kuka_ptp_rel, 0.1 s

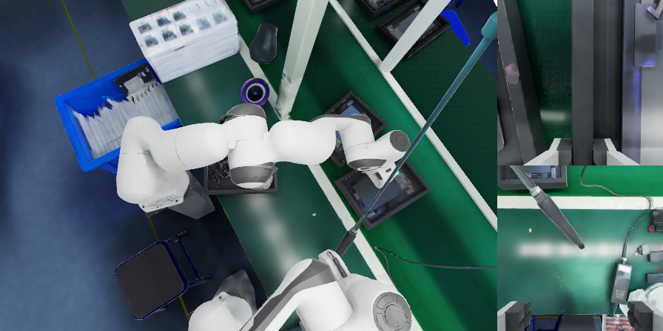R joints 0 -38 0 -158 -1 121 45, 334 -283 308, 2 -1 -100, 1 -100 1, 78. L joints -28 60 6 -66 -7 125 22, 698 -28 62, 0 -2 -100, 4 -100 2, 14. Camera 174 -65 1072, 13 24 -96, 89 -46 0

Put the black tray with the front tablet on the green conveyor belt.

L: PTP_REL {A1 0.03, A2 0.91, A3 -0.01, A4 0.83, A5 -0.04, A6 0.09, A7 -0.03}
L: GRIP(0.0)
